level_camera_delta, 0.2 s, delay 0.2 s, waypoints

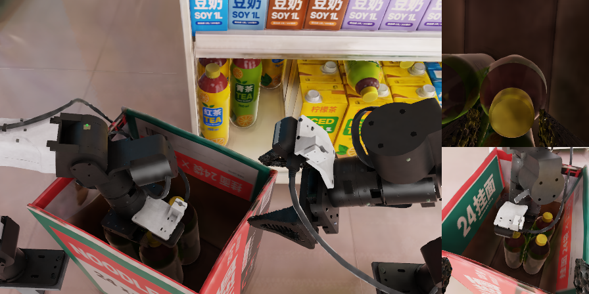R 55 437 258, -86 47 18, 20 -1 98, 91. L -127 668 304, 24 96 -12, -47 1 -88, 44. Camera 925, 0 80 60, 100 0 0

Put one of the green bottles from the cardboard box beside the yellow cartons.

R500500500500501501501 L503507499499501503499
